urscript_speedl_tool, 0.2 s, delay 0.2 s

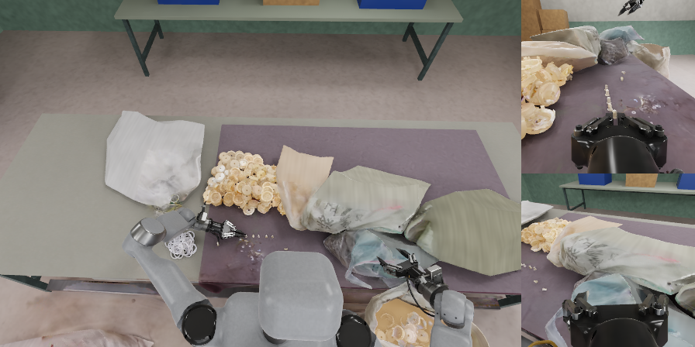R 484 1125 362, -28 60 75, 93 0 36, 88. L -90 1328 517, 92 37 -14, -15 0 -99, 6. Camera 1350, -1 84 55, 100 1 0

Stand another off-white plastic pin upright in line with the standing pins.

speedl(in_tool([0.000, 0.000, 0.000, 0.00, 0.00, 0.00]), a=5) # right
rq_move(0) # right
speedl(in_tool([0.001, -0.002, -0.001, 0.01, -0.01, -0.02]), a=5) # left
rq_move(187) # left
